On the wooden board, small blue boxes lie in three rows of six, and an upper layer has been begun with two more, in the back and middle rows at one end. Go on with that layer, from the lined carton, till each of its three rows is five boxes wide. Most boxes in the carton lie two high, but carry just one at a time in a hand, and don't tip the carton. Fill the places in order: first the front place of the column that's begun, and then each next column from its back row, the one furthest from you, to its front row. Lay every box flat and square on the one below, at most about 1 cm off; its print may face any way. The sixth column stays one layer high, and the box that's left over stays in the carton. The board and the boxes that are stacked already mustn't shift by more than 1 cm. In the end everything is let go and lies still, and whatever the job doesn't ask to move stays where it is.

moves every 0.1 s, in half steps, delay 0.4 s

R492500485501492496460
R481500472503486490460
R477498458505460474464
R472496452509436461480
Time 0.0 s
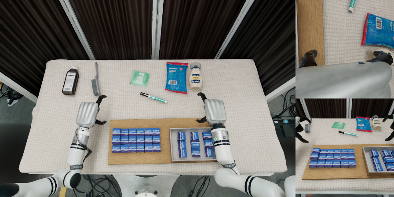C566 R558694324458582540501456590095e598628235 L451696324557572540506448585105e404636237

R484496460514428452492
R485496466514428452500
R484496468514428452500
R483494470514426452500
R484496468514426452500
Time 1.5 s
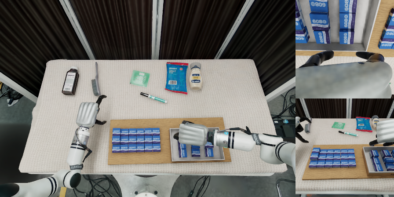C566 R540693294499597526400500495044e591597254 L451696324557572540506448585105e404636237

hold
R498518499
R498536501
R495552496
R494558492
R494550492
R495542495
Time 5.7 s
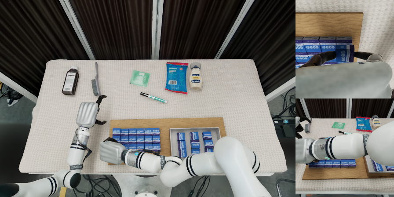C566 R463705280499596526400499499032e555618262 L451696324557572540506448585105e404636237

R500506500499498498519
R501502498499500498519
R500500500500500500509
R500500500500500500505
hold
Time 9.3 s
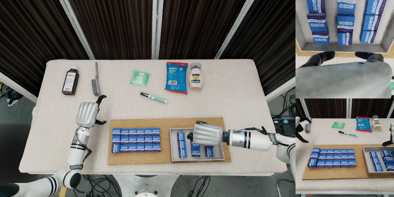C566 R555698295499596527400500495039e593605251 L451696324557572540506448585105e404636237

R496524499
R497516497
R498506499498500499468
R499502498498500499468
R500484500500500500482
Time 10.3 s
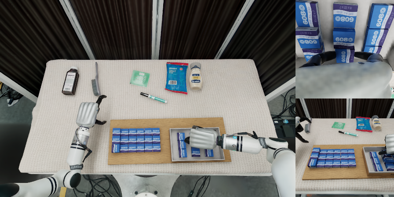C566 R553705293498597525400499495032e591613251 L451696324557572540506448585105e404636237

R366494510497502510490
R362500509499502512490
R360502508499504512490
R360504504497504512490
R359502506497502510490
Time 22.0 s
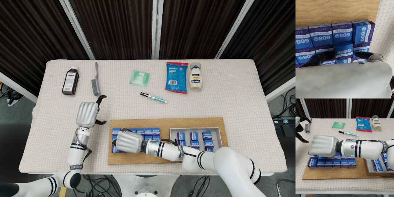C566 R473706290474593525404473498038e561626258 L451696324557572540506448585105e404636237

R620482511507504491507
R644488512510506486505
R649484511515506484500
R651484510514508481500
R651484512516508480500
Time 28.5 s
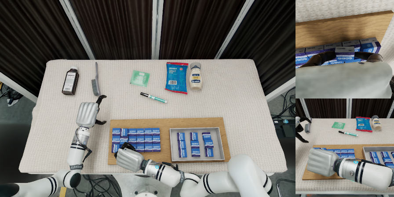C566 R477708279488588546401485503035e570634251 L451696324557572540506448585105e404636237

hold
R496498505500500506500
R491496510500500515500
R487496511502500515500
R480496505503500511500
R482496499502500507500
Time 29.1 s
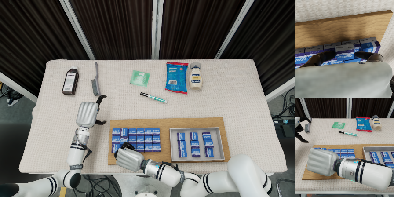C566 R477708280486588545402482504038e569634251 L451696324557572540506448585105e404636237

R484498498
R494488500
R500480500
R522470502
R540466505
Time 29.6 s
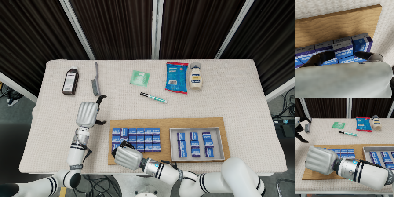C566 R473707281478586547404474503038e568636250 L451696324557572540506448585105e404636237

R585474510497500495511
R621482512496498493511
R647486517498496485507
R653484519499496481500
R653484517497496480500
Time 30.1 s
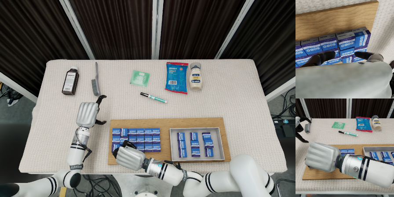C566 R480700280478587545403474503041e575629251 L451696324557572540506448585105e404636237

R653484517495494480500
R651484516496494478500
R651482518498494479500
R651482516500494485500
R649482516501496488500
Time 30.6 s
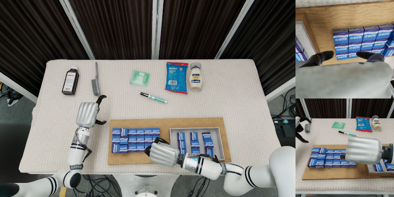C566 R521697282490592537401490499045e591609252 L451696324557572540506448585105e404636237

R639486508502498494500
R627486507
R591492503
R556496501
R523498500
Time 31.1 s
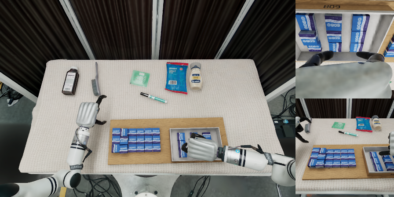C566 R555694285498593535400499496045e598599248 L451696324557572540506448585105e404636237

R507502498
hold
hold
hold
R500518500
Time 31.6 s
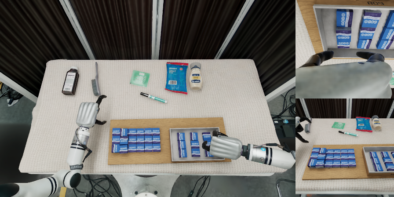C566 R569693285498593536400500496045e602605244 L451696324557572540506448585105e404636237

R500536500
R497550497
R495556496
R495548496
R494538498
R497524503
R498514501
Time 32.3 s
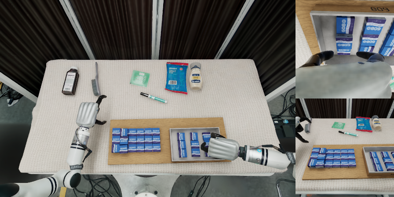C566 R569702285499593536400500496045e601612242 L451696324557572540506448585105e404636237

R498504501500500500462
R498500501500500500462
R499482504500500500483
R501464504501500498483
R474452511501500498483
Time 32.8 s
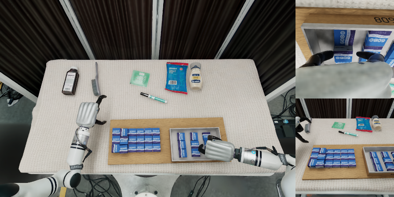C566 R568708284498593536400500495033e599620241 L451696324557572540506448585105e404636237

R446450516
R404464525501502504490
R377484529500504508490
R359496526497504510490
R357500528499502512490
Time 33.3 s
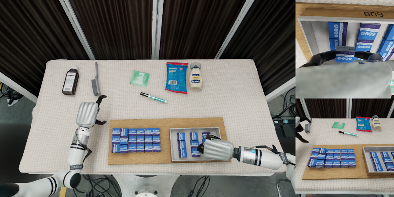C566 R561700285498593536400500494033e598611245 L451696324557572540506448585105e404636237

R356502525499502512490
R356504523499502512490
R352502522497502510490
R354502523498502508490
R363506519498500506490
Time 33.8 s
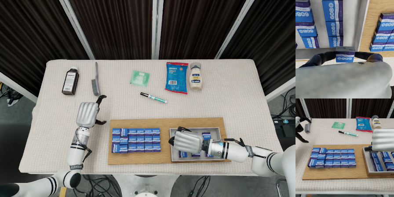C566 R528698293491593536400491497033e588607254 L451696324557572540506448585105e404636237

R376512519
R415518513
R448524506
R480518503
R490504499
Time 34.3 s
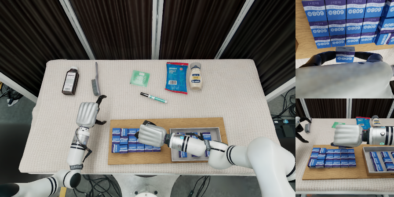C566 R493699299485592536401485498033e574613260 L451696324557572540506448585105e404636237

hold
hold
R499512504
R499524504
R499528498
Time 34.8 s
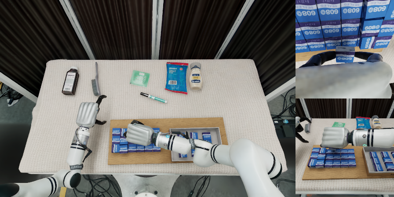C566 R486702300485592536401485498033e567618260 L451696324557572540506448585105e404636237

R499526498
R499516498
R499510498
R498504499499500502517
R500502500499500502517
R501500498500500500512
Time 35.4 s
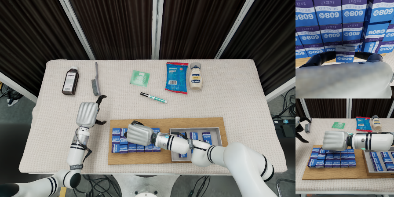C566 R486707300485592536401485498033e565622259 L451696324557572540506448585105e404636237

R502500499500500500505
hold
R503500503
R497498503500500506500
R492496506500500515500
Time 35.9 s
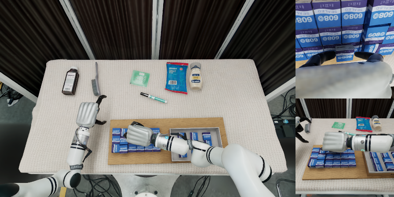C566 R486708300485592535401484498037e564624258 L451696324557572540506448585105e404636237

R483496501500500515500
R478498496501500513500
R481498495500498508500
R485500496
R492490498
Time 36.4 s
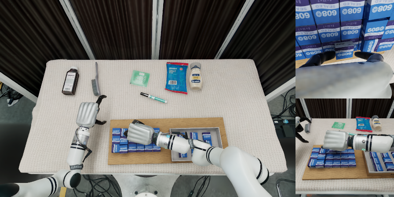C566 R485707302478591536403477499038e564627257 L451696324557572540506448585105e404636237

R499480498
R518470501
R530464502
R570472501497502495500
R602484498496504491500
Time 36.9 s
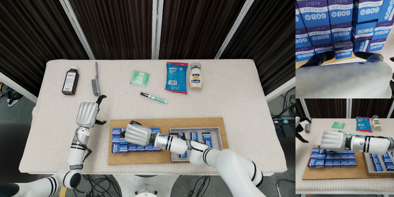C566 R482705300475590535404474498038e564627256 L451696324557572540506448585105e404636237

R628490495495502482500
R635488493493502479500
R642486497494502477500
R641486494493502475500
R639486494494502477500
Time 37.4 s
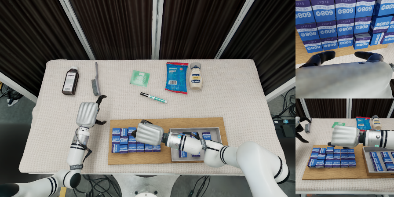C566 R504700298483593531402482499038e576614258 L451696324557572540506448585105e404636237

R639486494496500484500
R627490492498500491500
R612490494
R577492493
R554496494
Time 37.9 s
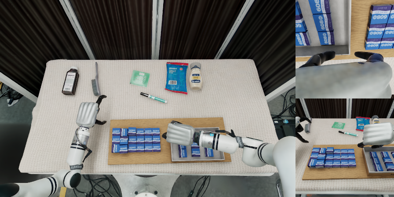C566 R536698296499597525400498501038e587601256 L451696324557572540506448585105e404636237

R521498498
R506500500
hold
hold
hold
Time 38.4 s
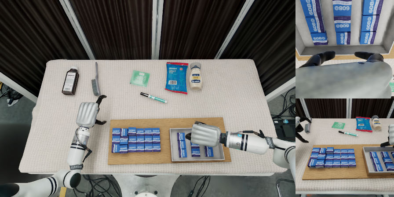C566 R555696295501597526400500502038e594602252 L451696324557572540506448585105e404636237

R499518498
R499536498
R498552493
R495558495
R495552495
R495542496
R497526497
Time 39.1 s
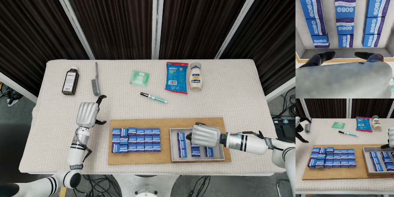C566 R555702295501597526400500501038e593607251 L451696324557572540506448585105e404636237

R497516497
R499506498500500500469
R501502498500500500469
R501482498500500500483
R502464501500500500483
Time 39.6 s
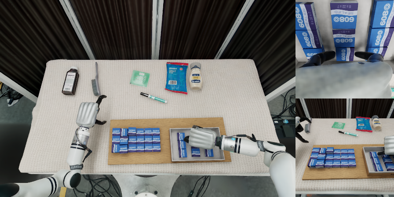C566 R554711294500597526400500501038e592617249 L451696324557572540506448585105e404636237

R479442502500500500483
R455430504
R408448501500500506490
R378474498501500511490
R355494490498498514490
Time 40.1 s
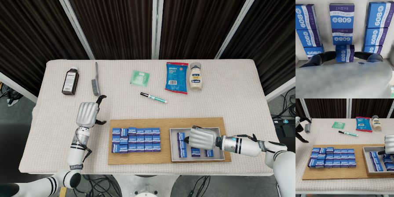C566 R550703293500597525400500500032e591611252 L451696324557572540506448585105e404636237

R351500489498498514490
R352502487499498512490
R351504484497498512490
R363508486498500508490
R373512485498500506490
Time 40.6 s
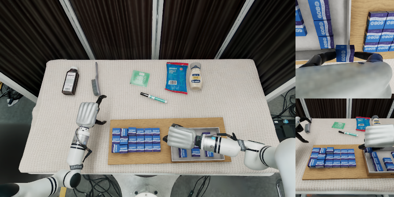C566 R521698293491596527400491499032e584604257 L451696324557572540506448585105e404636237

R412520487
R446526491
R478518498
R490506497
hold
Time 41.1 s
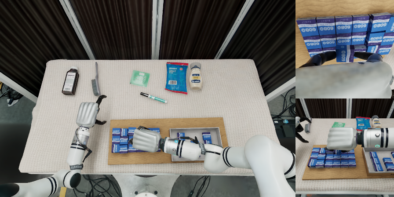C566 R488700290484595526401484498032e572612261 L451696324557572540506448585105e404636237

hold
hold
R502514501501500498504
R501526502
R500530500
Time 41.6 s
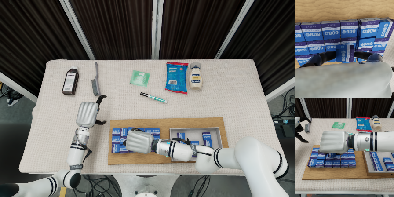C566 R486701290484595526401484498032e569615261 L451696324557572540506448585105e404636237

R498524499
R498516499
R500510500
R500504500499500502518
R500502500500500500518
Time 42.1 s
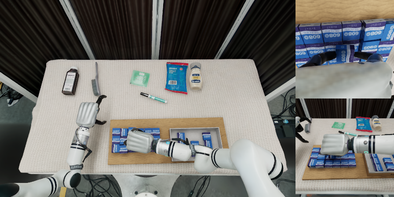C566 R486706291485595526401485499032e568618260 L451696324557572540506448585105e404636237

R501500498500500500508
hold
hold
hold
R497498503500500508500
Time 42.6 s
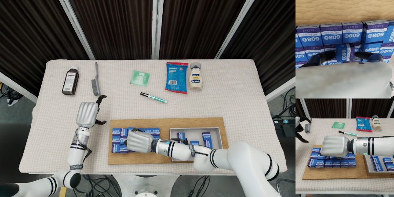C566 R486708291485595526401485499038e567620260 L451696324557572540506448585105e404636237

R492494506499500516500
R485496502500498515500
R478498496501498513500
R481500495500498506500
R485502494
R492490498
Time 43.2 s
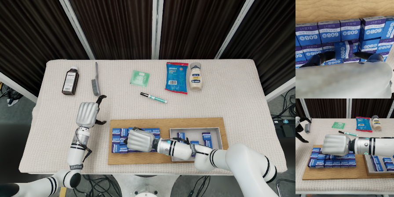C566 R484707292476594526403476499038e566623258 L451696324557572540506448585105e404636237

R501480498
R516470501
R530466502
R569474499499502496500
R601484496500502492500
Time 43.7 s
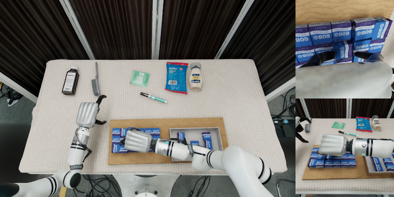C566 R482705291474593525404474498038e567623258 L451696324557572540506448585105e404636237

R626490494501500484500
R635488493502498478500
R639488494503500476500
R639488494503500476500
R640488492502500480500
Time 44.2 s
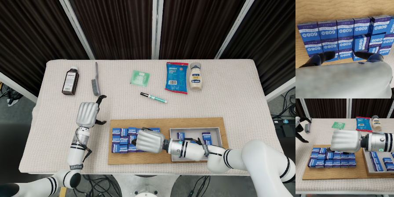C566 R501700289480595525402480498038e577613259 L451696324557572540506448585105e404636237

R640488492501500484500
R625490492501500490500
R612492494
R579494493
R554496494
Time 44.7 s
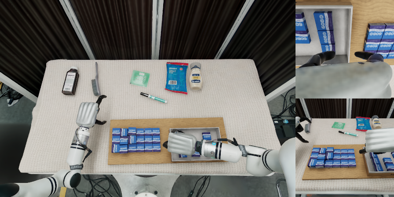C566 R536697286498597525400498498038e589600255 L451696324557572540506448585105e404636237

R522498496
R509500498
hold
hold
hold
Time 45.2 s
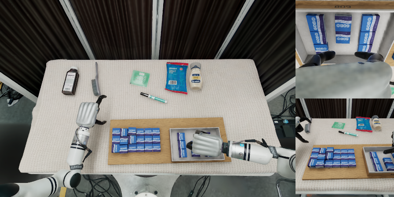C566 R554696285500597526400500498038e596600251 L451696324557572540506448585105e404636237

R499518498
R499536498
R498554493
R497558495
R495552495
R493542496
R494526498
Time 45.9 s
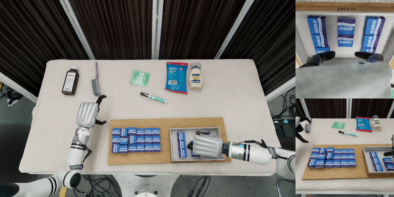C566 R555704285500597526400501498038e595606250 L451696324557572540506448585105e404636237

R496514499
R498504499499500502469
R498500499500500500469
R498482499500500500482
R499466502500500500482
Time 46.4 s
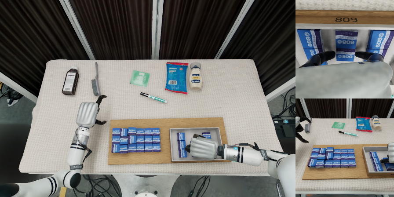C566 R555711285500597526400501497038e595614248 L451696324557572540506448585105e404636237

R478444504502500501482
R452430501501500502490
R407448498500502508490
R376476496500502508490
R354494487497502512490
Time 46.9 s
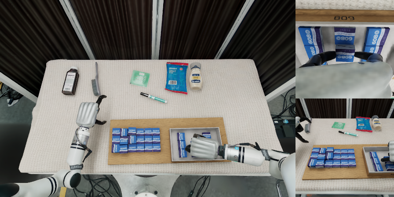C566 R552705284499597526400500497033e594609250 L451696324557572540506448585105e404636237

R350500486496502515490
R351504484496500513490
R349504482497500512490
R360506481497500510490
R372512482496500505490
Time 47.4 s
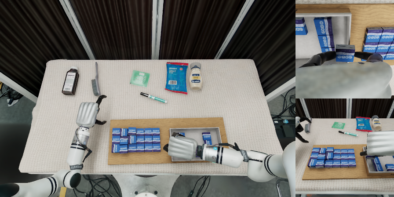C566 R521698283491596527400491498033e587603256 L451696324557572540506448585105e404636237

R411520485
R443526488
R479522494
R491506495
hold
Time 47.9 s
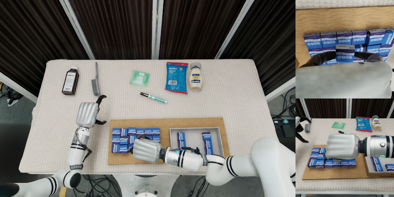C566 R489699281484595526401484498033e577612260 L451696324557572540506448585105e404636237

hold
R500514500
R500526500
R499528498
R496524499
R498516501
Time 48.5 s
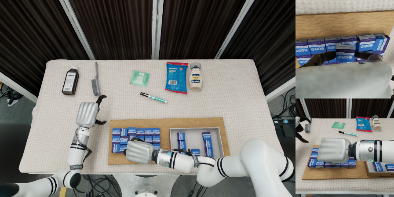C566 R486702281485595526401484499033e573617260 L451696324557572540506448585105e404636237

R499510502
R498504499500500500517
R499502498500500500517
R499502498498500499512
R500500500498500499505
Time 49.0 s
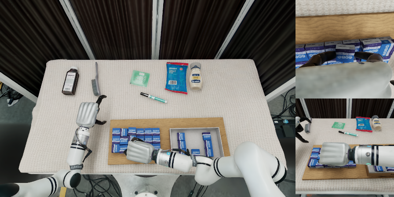C566 R486708281485595526401485499033e571620259 L451696324557572540506448585105e404636237

R500500500
hold
R495498503500500508500
R492496506499500516500
R487496501502500515500
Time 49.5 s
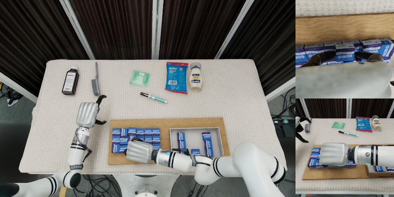C566 R486708281485596525401485498038e571621258 L451696324557572540506448585105e404636237

R480496496501498513500
R480498496500498508500
R486500498
R493490496
R501480498
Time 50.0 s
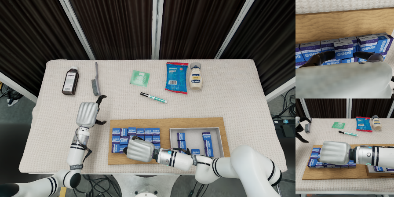C566 R484707282475594525403475499038e570624257 L451696324557572540506448585105e404636237

R516470501
R530466502
R569474499499502496500
R603484496500502492500
R626490494502502486500
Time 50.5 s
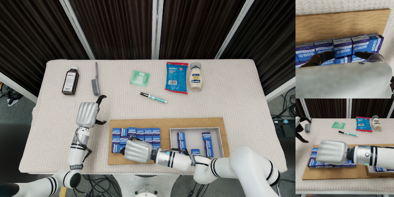C566 R484702281474593525404473498038e573621257 L451696324557572540506448585105e404636237

R635488495501504484500
R639488494501504482500
R638488496502504480500
R637488493501502484500
R637488493499502487500
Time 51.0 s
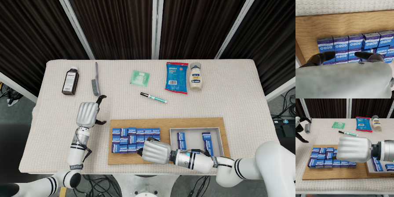C566 R508699279482595525402482500038e584611256 L451696324557572540506448585105e404636237

R626490494502502492500
R612490494
R581494494
R554496494
R522496496
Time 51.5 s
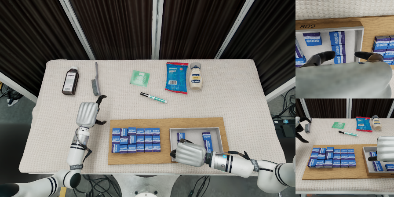C566 R545697277495597526400494502038e596600250 L451696324557572540506448585105e404636237

R509500498
hold
hold
hold
hold
